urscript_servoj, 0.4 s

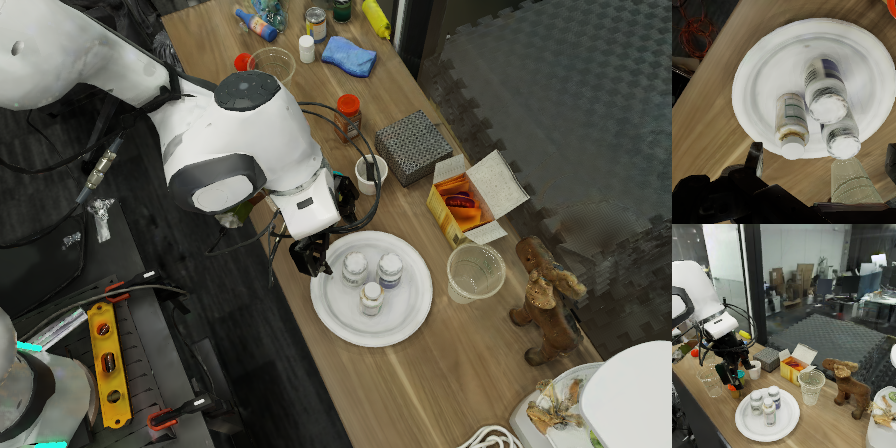R joints 79 30 -66 -144 26 163 44, 507 14 168, 20 -26 -95, 79 61 0, 81. Camera 364 -270 948, 18 38 -91, 90 -43 0
servoj([1.3747, 0.5229, -1.1465, -2.5149, 0.4497, 2.8369, 0.7742])
rq_move(0)

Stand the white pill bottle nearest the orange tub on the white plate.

halt
